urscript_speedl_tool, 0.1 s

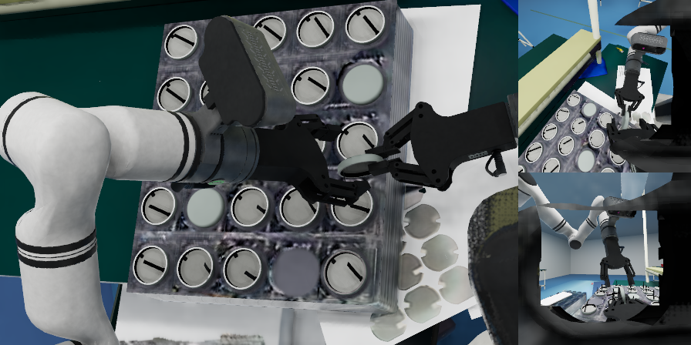R -201 764 261, -99 -1 -15, -15 -2 99, 9. L -230 728 255, 40 90 17, 39 0 -92, 61. Camera 902, -38 87 30, 92 40 0

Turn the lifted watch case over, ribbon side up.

speedl(in_tool([0.000, 0.000, 0.000, -0.04, 0.06, 2.18]), a=5) # right
rq_move(255) # right
speedl(in_tool([-0.002, 0.000, 0.020, 0.00, 0.00, 0.00]), a=5) # left
rq_move(0) # left
